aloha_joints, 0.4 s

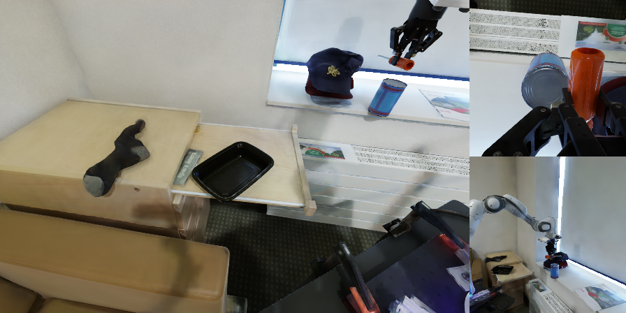R joints -34 27 -2 -98 2 125 -10, 536 -392 228, 0 0 -100, 49 87 0, 29. Camera 140 375 406, 67 -34 -66, -42 -91 5
[-0.598, 0.467, -0.040, -1.714, 0.032, 2.179, -0.174, 0.33]

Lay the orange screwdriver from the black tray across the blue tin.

[-0.638, 0.495, -0.050, -1.747, 0.034, 2.214, -0.224, 0.00]
